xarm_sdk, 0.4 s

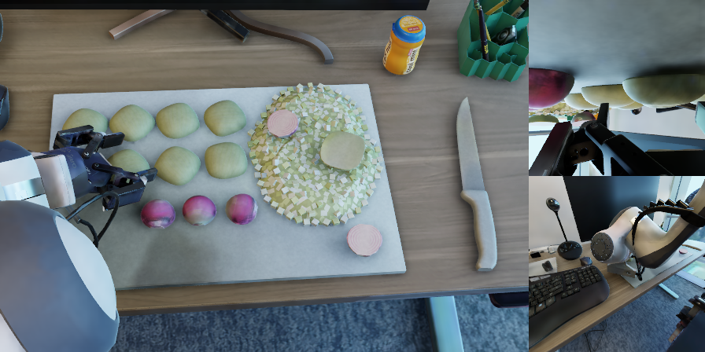R 710 124 38, 57 -68 -47, 77 64 0, 81. Camera 152 -2 861, 54 -7 -84, -3 -100 6
arm.set_servo_cartesian([710.3, 123.8, 38.0, 179.9, 62.0, 129.8])
arm.set_gripper_position(773)

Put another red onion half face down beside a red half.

arm.set_servo_cartesian([705.4, 122.5, 74.0, 185.6, 57.2, 137.1])
arm.set_gripper_position(678)
